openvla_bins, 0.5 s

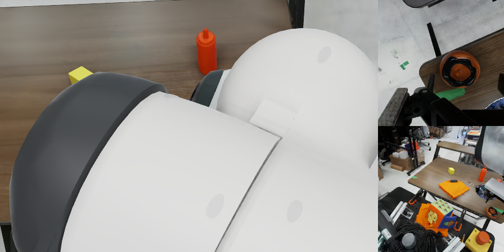R 149 87 941, 0 46 89, -94 -31 16, 80. Camera 930, 0 -47 -88

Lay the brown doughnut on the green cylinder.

128 136 141 128 128 128 232
